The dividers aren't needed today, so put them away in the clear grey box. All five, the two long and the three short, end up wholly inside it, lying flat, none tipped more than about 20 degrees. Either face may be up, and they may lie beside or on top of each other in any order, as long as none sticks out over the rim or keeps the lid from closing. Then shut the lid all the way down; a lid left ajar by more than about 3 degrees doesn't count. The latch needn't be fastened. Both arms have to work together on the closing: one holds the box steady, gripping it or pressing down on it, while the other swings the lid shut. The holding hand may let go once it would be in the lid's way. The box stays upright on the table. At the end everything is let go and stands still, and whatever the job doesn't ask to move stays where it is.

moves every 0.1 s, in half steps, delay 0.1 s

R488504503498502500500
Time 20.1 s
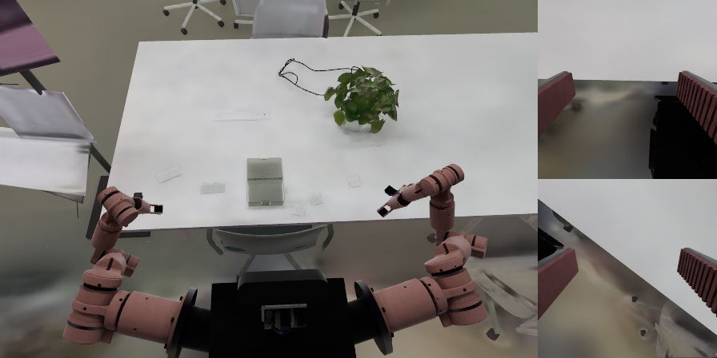C560 R612776385501596529573480565081e643747339 L386777373497596526600501508082e368750325

R475504515498506502500 L504500498
R445514525496510504495 L504500498
R420524532492514504495e452488534
R396530537488516505491e434484541
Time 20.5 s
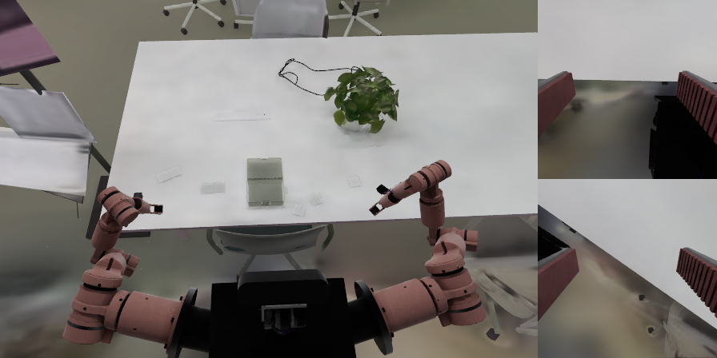C560 R603780387501597524577484562079e636747342 L386777373497596526600501508082e368750325

R388534542488518505494
R380534544488518505491
R378536542486520503494
R378536542486520503492
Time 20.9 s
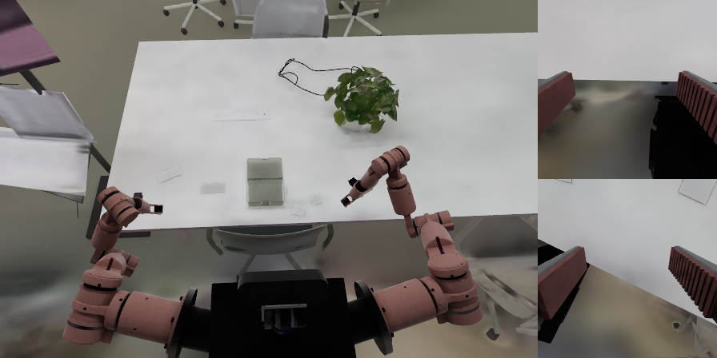C560 R580789394501599513585493551068e617744350 L386777373497596526600501508082e368750325

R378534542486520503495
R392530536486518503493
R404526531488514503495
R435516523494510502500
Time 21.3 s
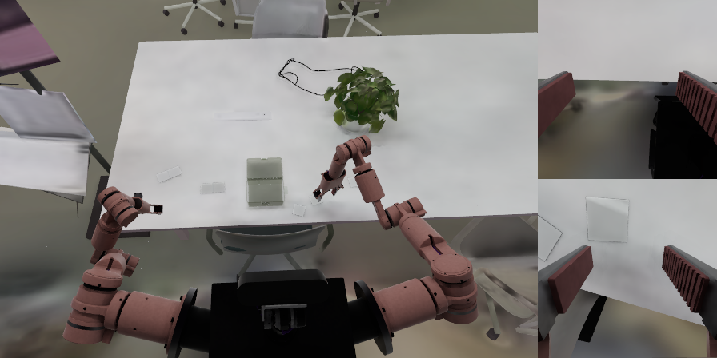C560 R556797402500600501592499539060e595737354 L386777373497596526600501508082e368750325

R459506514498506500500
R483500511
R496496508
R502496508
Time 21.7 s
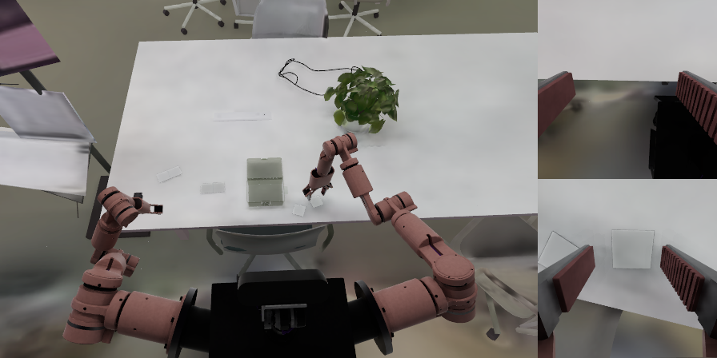C560 R549799403500600498593500536058e586731355 L386777373497596526600501508082e368750325

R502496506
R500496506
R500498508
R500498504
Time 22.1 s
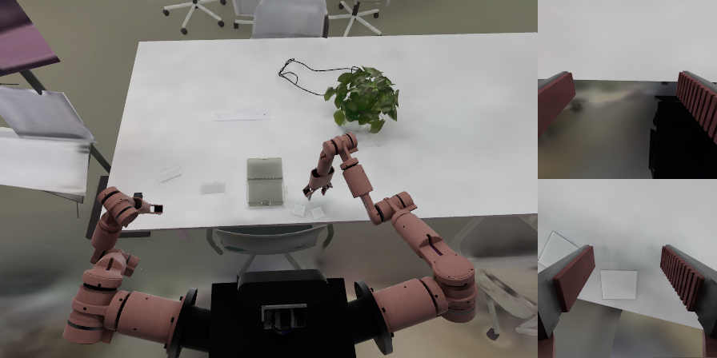C560 R549799404500600499593500536058e586731355 L386777373497596526600501508082e368750325

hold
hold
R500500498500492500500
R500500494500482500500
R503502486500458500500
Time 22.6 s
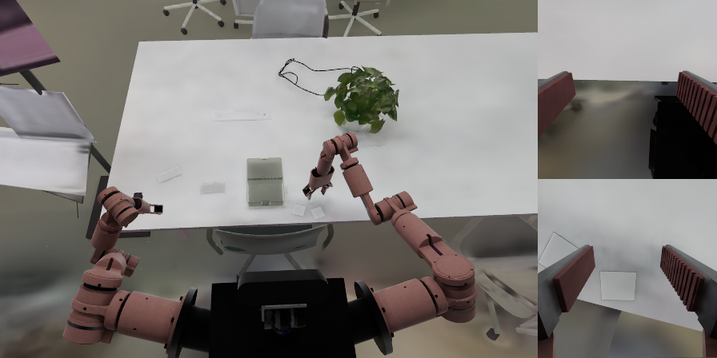C560 R548798404500600499592500540058e587731355 L386777373497596526600501508082e368750325

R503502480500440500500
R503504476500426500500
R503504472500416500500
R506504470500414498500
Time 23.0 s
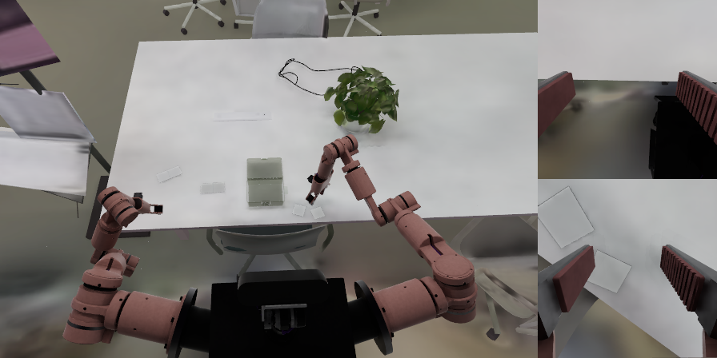C560 R549799400499600499561501579058e591733355 L386777373497596526600501508082e368750325

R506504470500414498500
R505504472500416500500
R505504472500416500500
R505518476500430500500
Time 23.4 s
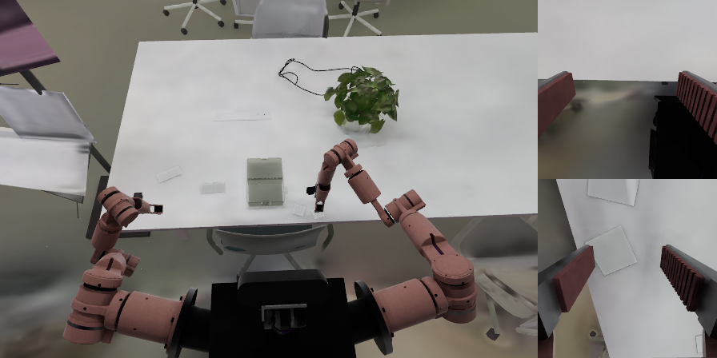C560 R549799393500600499499501600058e597735355 L386777373497596526600501508082e368750325

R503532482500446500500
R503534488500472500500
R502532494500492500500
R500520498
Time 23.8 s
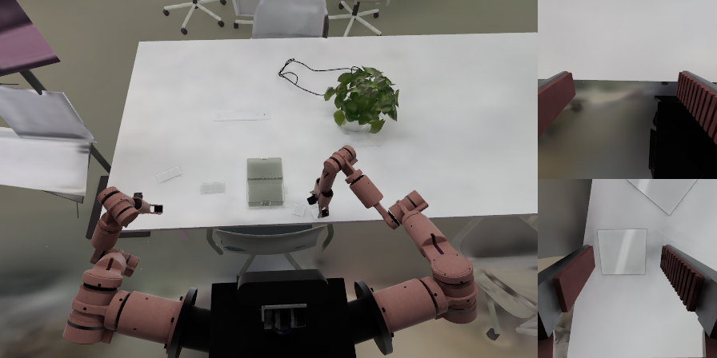C560 R550805390500600499467501594058e600737354 L386777373497596526600501508082e368750325

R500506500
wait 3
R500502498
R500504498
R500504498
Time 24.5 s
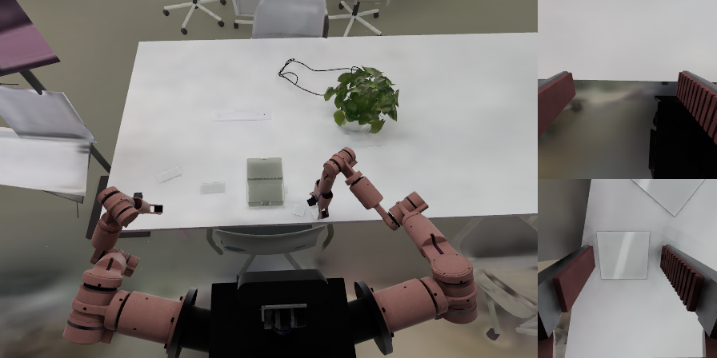C560 R550807390499600499466501594058e601738354 L386777373497596526600501508082e368750325

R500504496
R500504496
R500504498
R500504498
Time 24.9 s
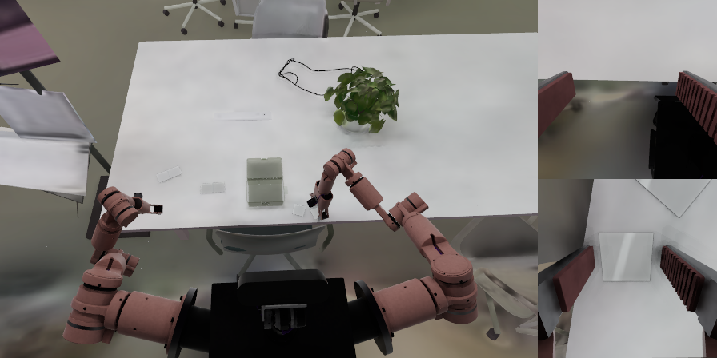C560 R550808389500600498466501594058e601739353 L386777373497596526600501508082e368750325

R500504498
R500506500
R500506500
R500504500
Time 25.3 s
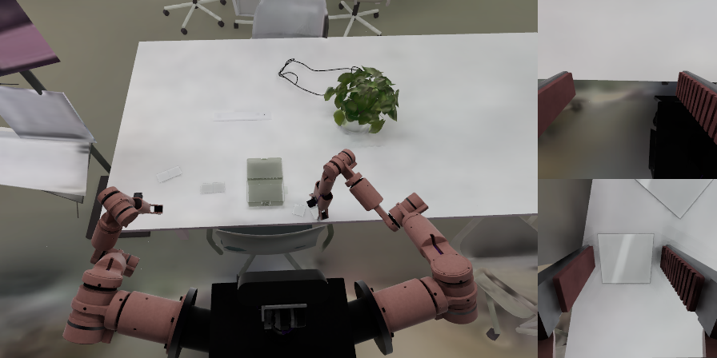C560 R550809389499600499466501594058e601739353 L386777373497596526600501508082e368750325

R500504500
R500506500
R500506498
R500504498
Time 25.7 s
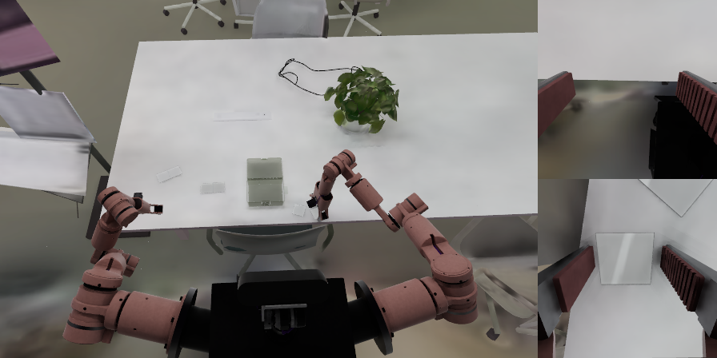C560 R550810389499600499467501594058e601739353 L386777373497596526600501508082e368750325

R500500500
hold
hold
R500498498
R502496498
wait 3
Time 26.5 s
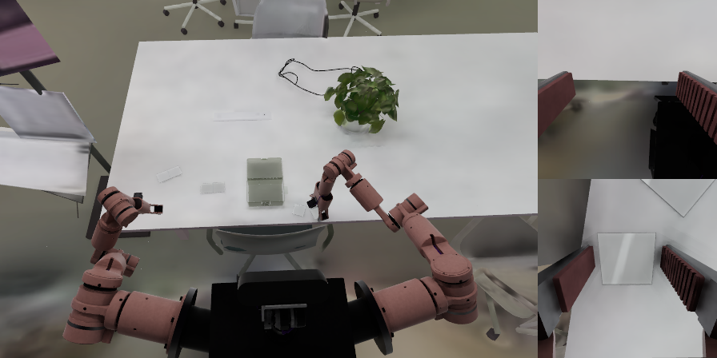C560 R550810389500600499466501594058e601740353 L386777373497596526600501508082e368750325

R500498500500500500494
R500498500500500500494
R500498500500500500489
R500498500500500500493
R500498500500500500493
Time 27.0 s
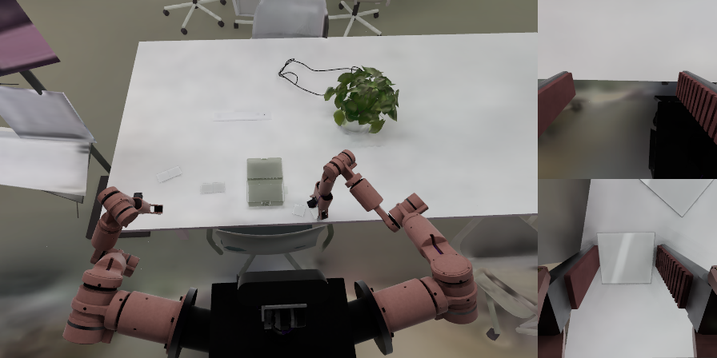C560 R550809389500600499466501594049e601739353 L386777373497596526600501508082e368750325

hold
hold
R500500500
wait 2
R500500500498500506500
R500500500495500512500
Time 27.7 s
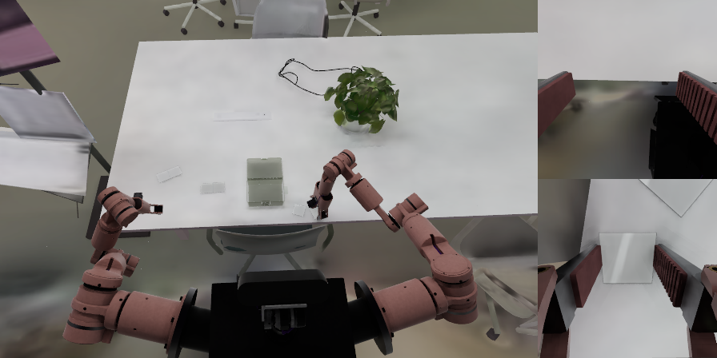C560 R550809389499600499466501594046e602740353 L386777373497596526600501508082e368750325

R502500500493500522500
R502500500488500529500
R506500500486502533500
R506498500488502535500
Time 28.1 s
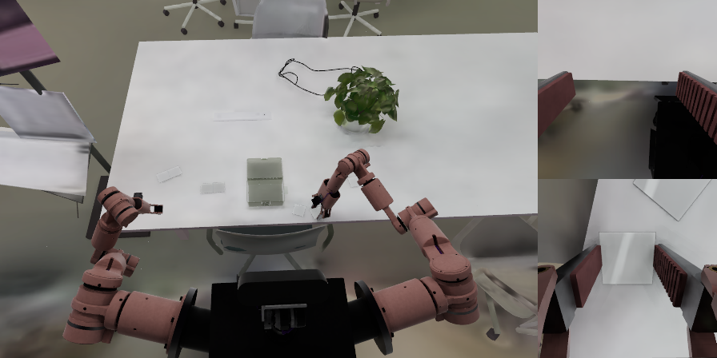C560 R549808389481598492465501594046e609742351 L386777373497596526600501508082e368750325

R506500500488502533500
R506500500486502531500
R506500500491502524500
R506502500495502516500
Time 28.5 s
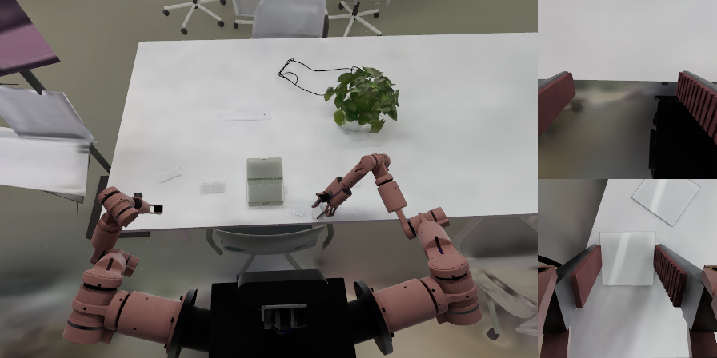C560 R549807389457589484466501594046e618746349 L386777373497596526600501508082e368750325

R502502500498500506500
hold
hold
hold
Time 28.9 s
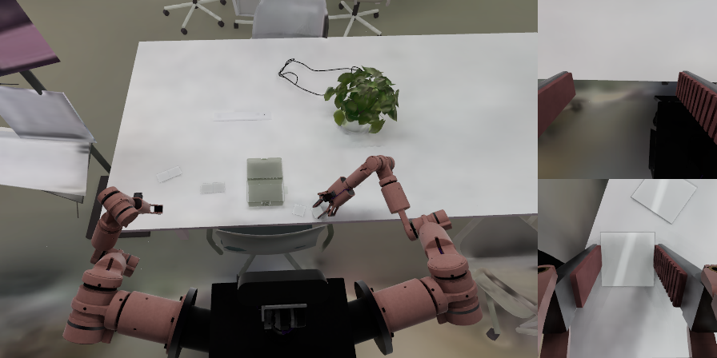C560 R550808389453586483466500594046e619746348 L386777373497596526600501508082e368750325

hold
R500490500500500500495
R498480500500502500507
R486476505498510498500
R473476511498518494500
R455476518499530490500
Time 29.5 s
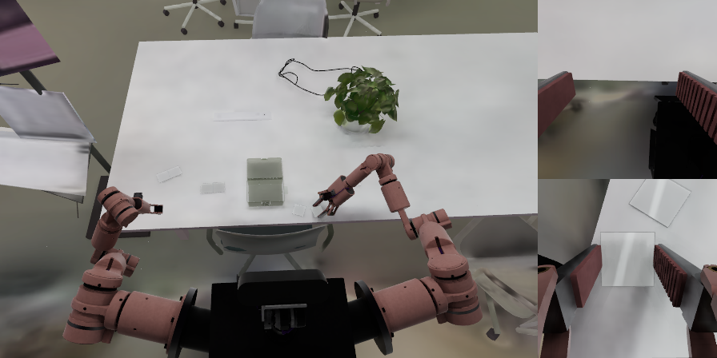C560 R549804389454587484472503596046e618746348 L386777373497596526600501508082e368750325

R443474521497538488500
R435472523499542490500
R431472524499546490500
R429474522498546492500
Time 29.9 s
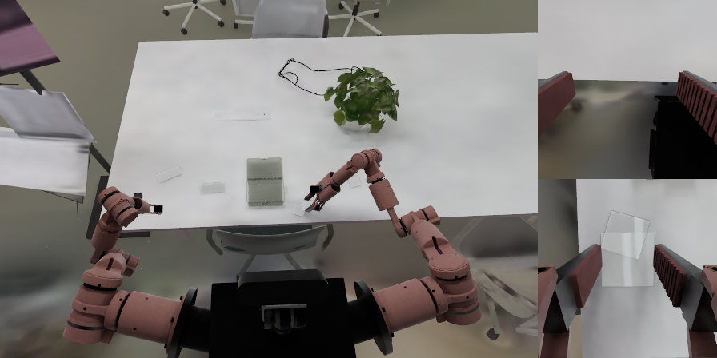C560 R537799394459591495503507600046e608745350 L386777373497596526600501508082e368750325

R427474524500546494500
R429478524498546496500
R427480522498548498500
R427484522500548500500
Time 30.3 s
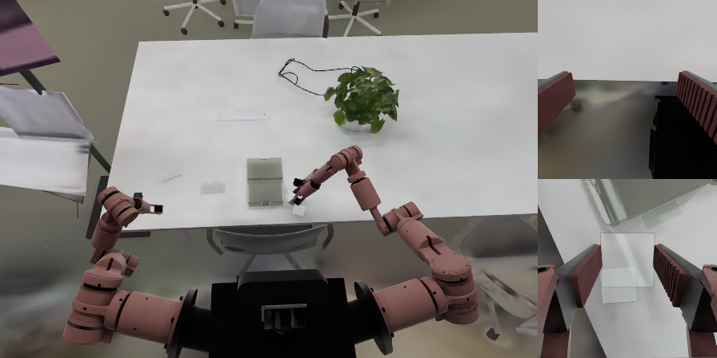C560 R522795400464593509540507591046e593742350 L386777373497596526600501508082e368750325

R427488522500548500500
R427492522498548502500
R425492520498546504500
R435494517500540504500
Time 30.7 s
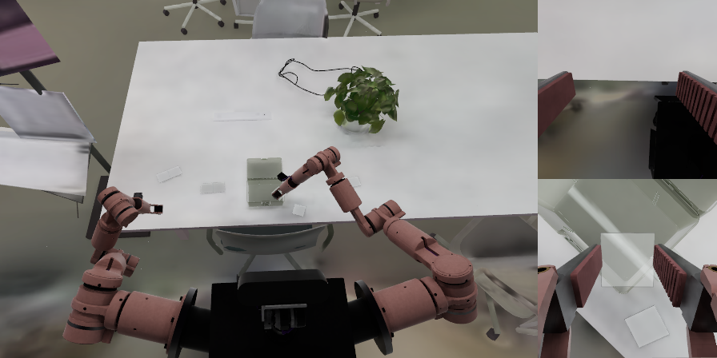C560 R507793405470593521571507570046e578737348 L386777373497596526600501508082e368750325

R445496515500534506500
R463498510500524504500
R478498503500514502500
R490498501
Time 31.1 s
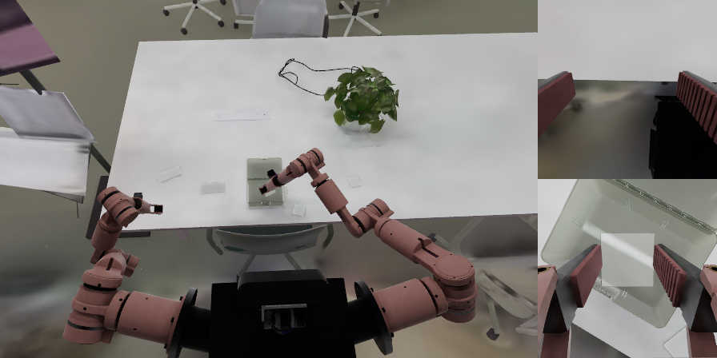C560 R498793409473592527585510552046e568731345 L386777373497596526600501508082e368750325

hold
hold
hold
R502506502
R506512504
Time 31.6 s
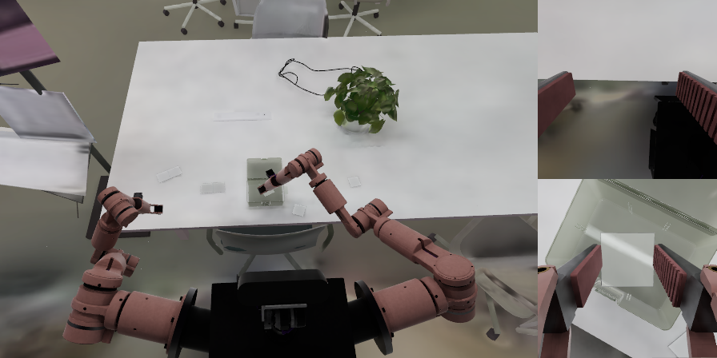C560 R497793409473592527586510550046e567731345 L386777373497596526600501508082e368750325

R506528502
R506542502
R504548500
R502548498
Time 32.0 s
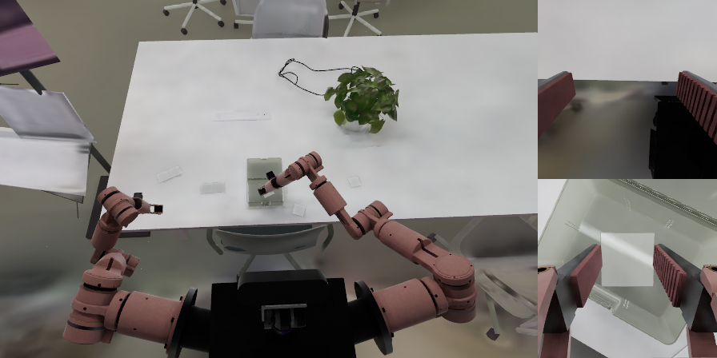C560 R497798410472592528586511550046e568733344 L386777373497596526600501508082e368750325

R502534498
R500520498
R500510500500502500514
R500504500500502500512
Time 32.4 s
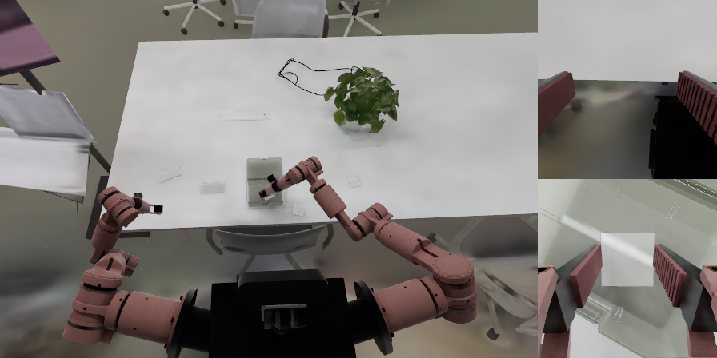C560 R498805410473592528586510550047e569734343 L386777373497596526600501508082e368750325

R500500500500500500508
hold
hold
hold
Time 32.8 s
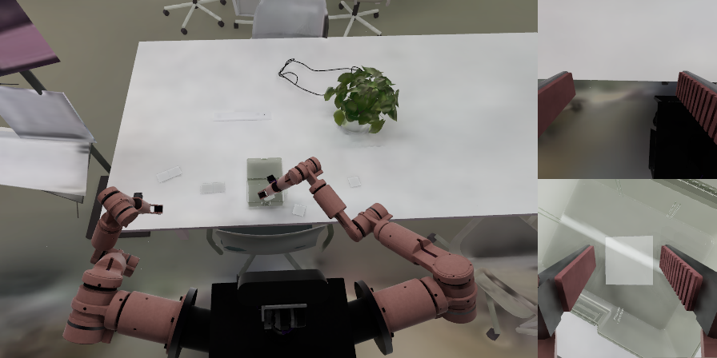C560 R498805410473592528586510549057e568734343 L386777373497596526600501508082e368750325

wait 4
R500486500
R500472500
R502450498500498498500
R504434496500496498500
R521452489498484492500
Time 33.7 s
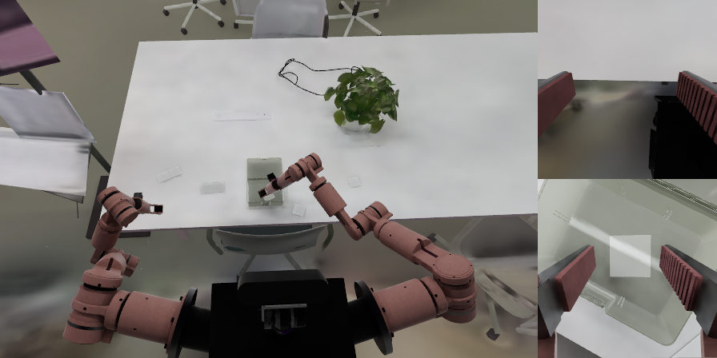C560 R499798409474593527586509550057e568733344 L386777373497596526600501508082e368750325

R539480480497474484500
R558494469493462476500
R572500460491450472500
R580500458489446471500
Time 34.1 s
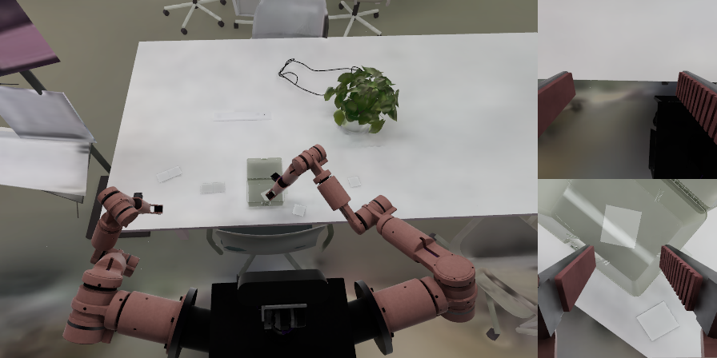C560 R508793403482597518571501570057e571730348 L386777373497596526600501508082e368750325

R582502456487444473500
R572502464487452477500
R564502467487458481500
R543500476491472487500
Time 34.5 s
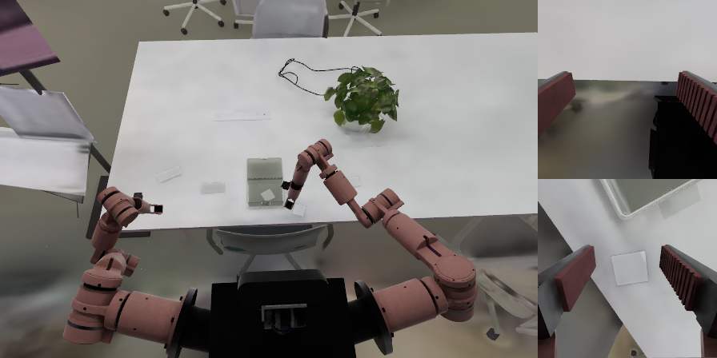C560 R525794393496600503538498593057e576728352 L386777373497596526600501508082e368750325

R525500489494484494500
R510500495496492498500
hold
hold
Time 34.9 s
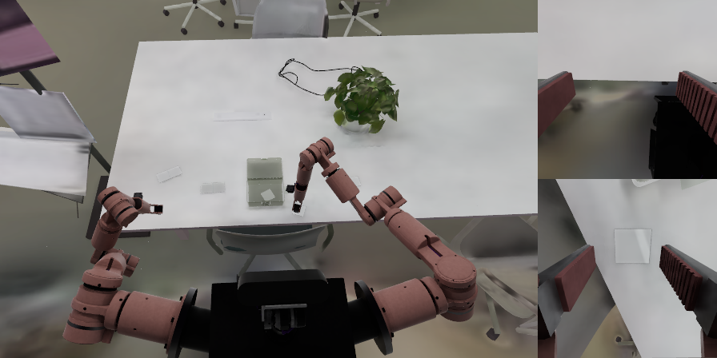C560 R529794391500600499527501596057e578727353 L386777373497596526600501508082e368750325

hold
R506514504
R511526511
R508546506
R504560502
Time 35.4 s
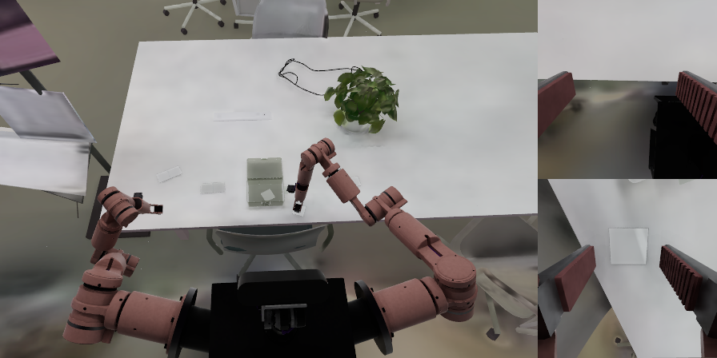C560 R530797392500600499527501596057e579728353 L386777373497596526600501508082e368750325

R502552496
R500540496
R500522498
R502506500
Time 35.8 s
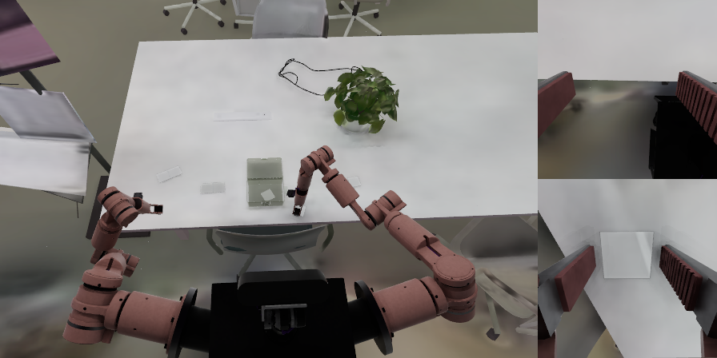C560 R531807392500600499528501596057e579732352 L386777373497596526600501508082e368750325

hold
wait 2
R498502500
hold
R498504500
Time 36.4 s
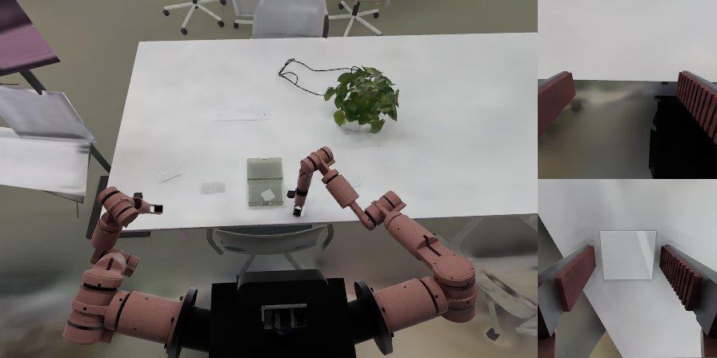C560 R531808392500600499528501596057e579732351 L386777373497596526600501508082e368750325

R498504502
R500504500
R500504500
R500506500
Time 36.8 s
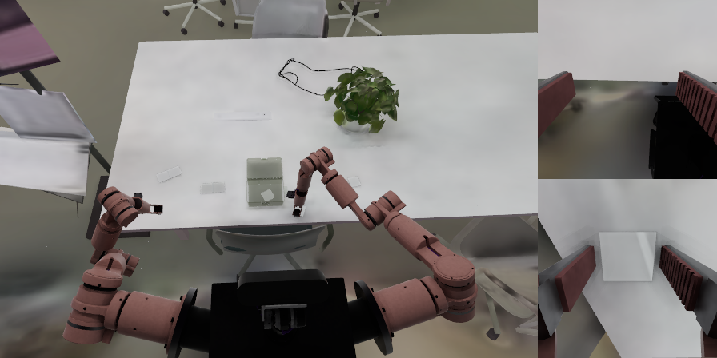C560 R531809392500600499528501596057e579732351 L386777373497596526600501508082e368750325

R498506500
R498504500
R500504500
R500506500
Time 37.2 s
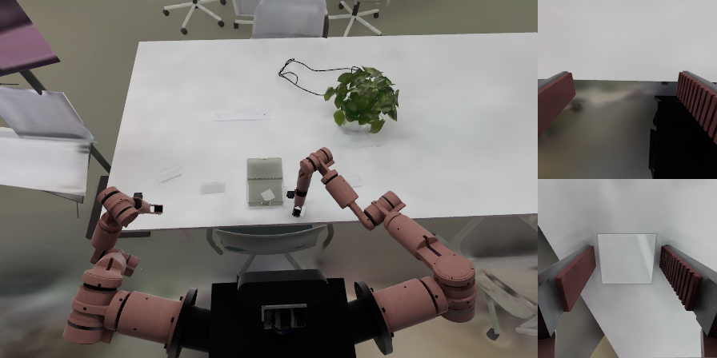C560 R531809393500600499528501596057e579732351 L386777373497596526600501508082e368750325

R500506498
R500500500
R500500500
R500500498
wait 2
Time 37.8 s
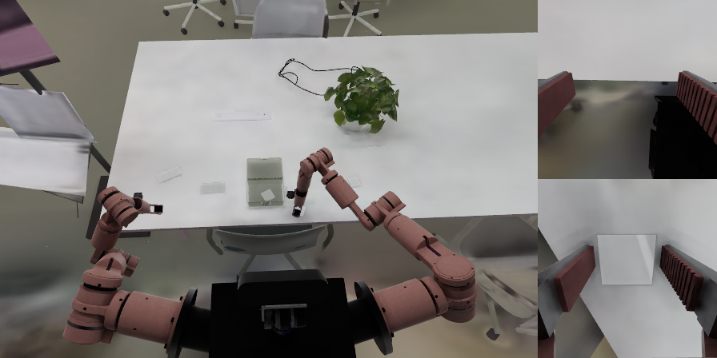C560 R530810393500600499528501596057e579732351 L386777373497596526600501508082e368750325

hold
R500500500500500500494
R500498500500500500494
R500498500500500500489
R500498500500500500493
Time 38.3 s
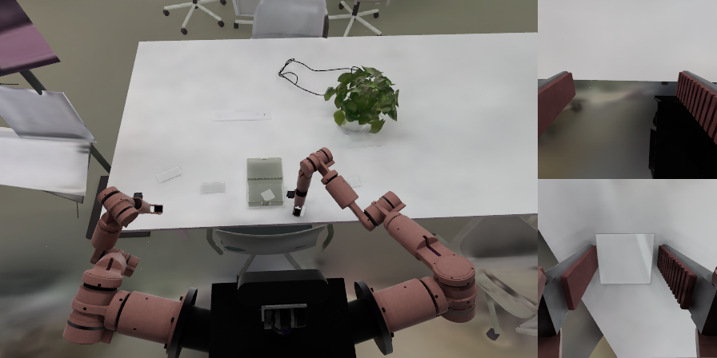C560 R531809393500600500528500596052e579732351 L386777373497596526600501508082e368750325

R500498500500500500493
hold
hold
hold
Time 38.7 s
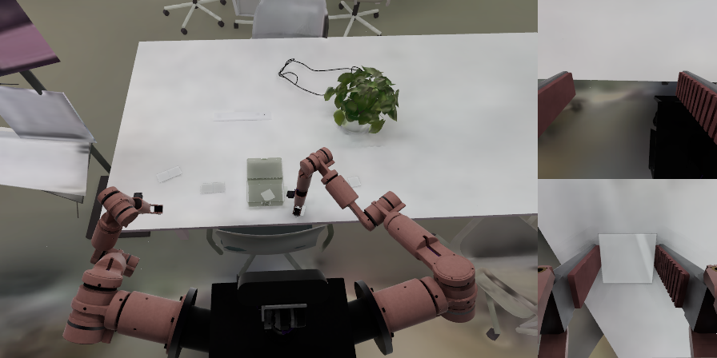C560 R531809393500600500528500596048e580733351 L386777373497596526600501508082e368750325

R500500500500500500506
hold
R500500500502500506500
R500500500503500512500
R504502500507500522500
R504500498508500530500
R508502498508502532500
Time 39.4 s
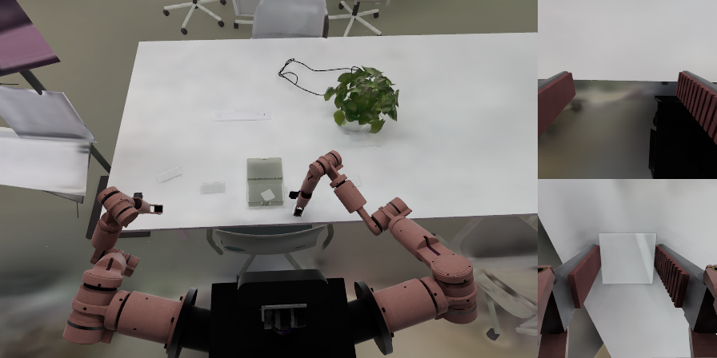C560 R530809393487599503526500596048e588741349 L386777373497596526600501508082e368750325

R508502498510502535500
R508502498510500535500
R508502496508500532500
R508502498507500522500
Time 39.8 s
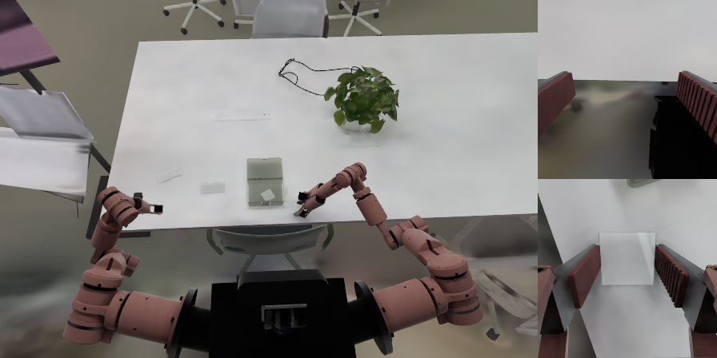C560 R530808393460591511527501596048e604753341 L386777373497596526600501508082e368750325

R508504498503500514500
R502502498502502508500
hold
hold
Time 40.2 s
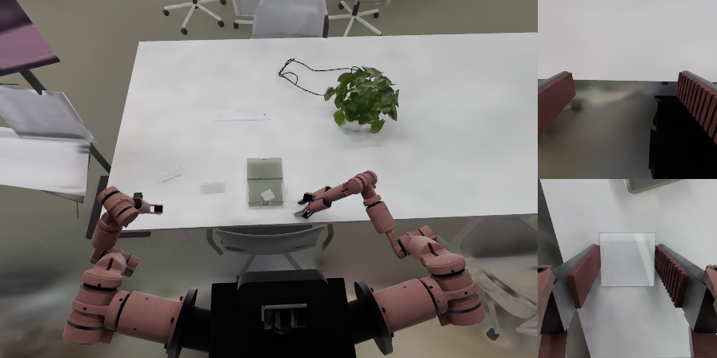C560 R530807393451586513527501596048e611758336 L386777373497596526600501508082e368750325

hold
hold
R500488500
R500478500
R486462509496510498500
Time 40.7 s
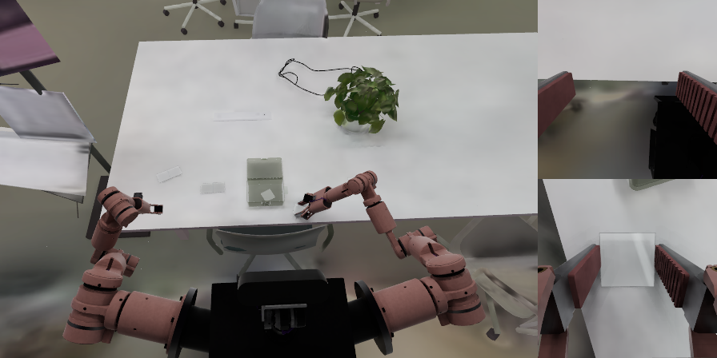C560 R530807392452587512527501596048e610757337 L386777373497596526600501508082e368750325

R471446517494518496500
R451440527494528498500
R440442535494536498500
R430460536492540498500
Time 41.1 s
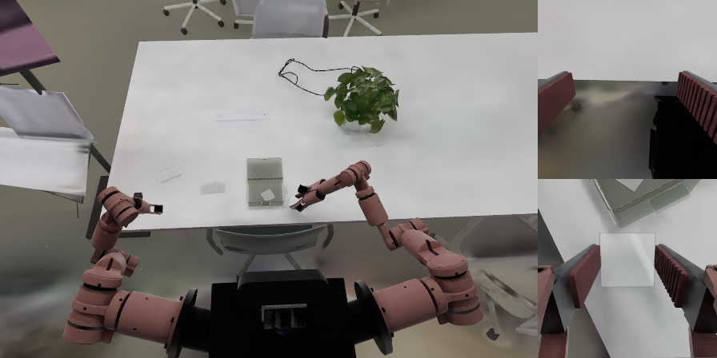C560 R524797397457589517545505589048e600752342 L386777373497596526600501508082e368750325

R426476538492544498500
R422488536492544500500
R422494538494544502500
R432496531494540502500
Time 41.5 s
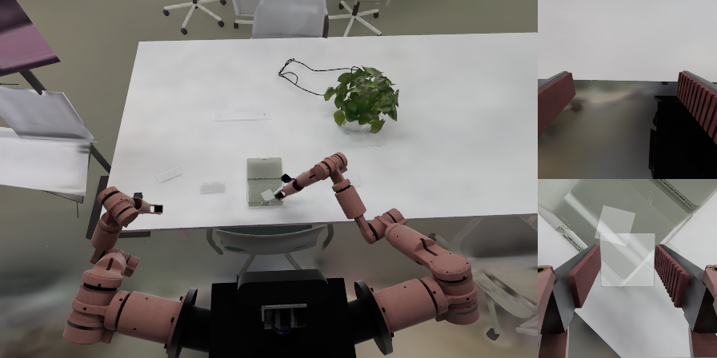C560 R509793406466591525572508569047e581743344 L386777373497596526600501508082e368750325

R441494525496534502500
R459496518498522500500
R476496509498512500500
R490498503
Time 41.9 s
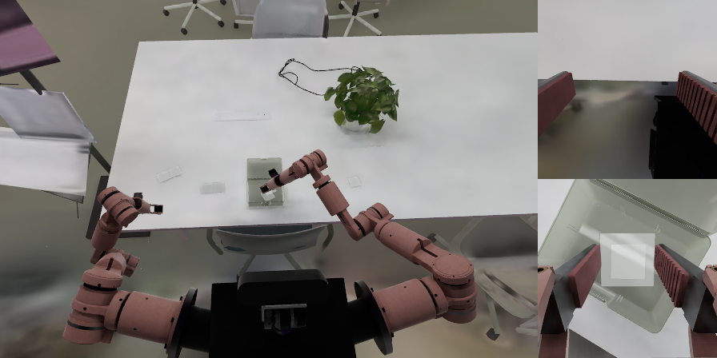C560 R499793411472591529585510551047e569734344 L386777373497596526600501508082e368750325

R496498500
hold
hold
R500506500
R500514500
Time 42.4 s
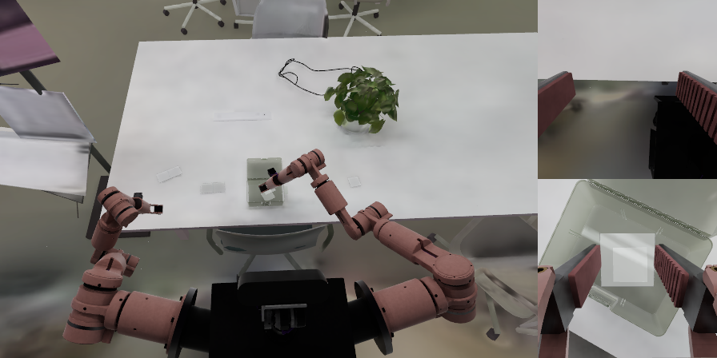C560 R498793411472591529586510549047e567733344 L386777373497596526600501508082e368750325

R500528500
R500540500
R502544498
R500544498
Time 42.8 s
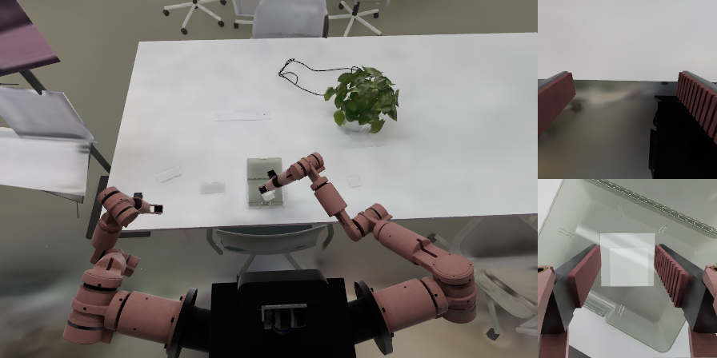C560 R498799412472591530587511549047e568734343 L386777373497596526600501508082e368750325

R500532498
R500520498
R500510500500500500514
R500502500500500500510
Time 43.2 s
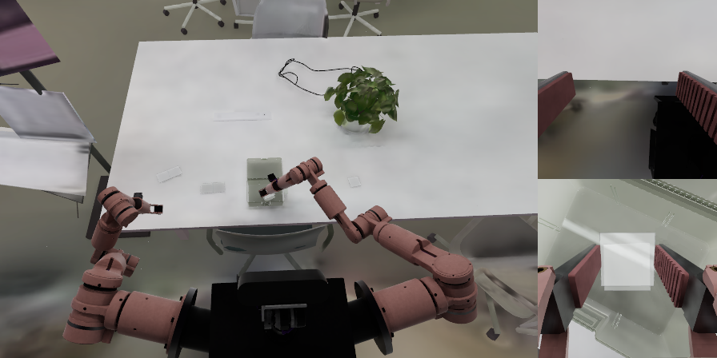C560 R498804411472591529587511549049e568736342 L386777373497596526600501508082e368750325

R500500500500500500507
hold
hold
hold
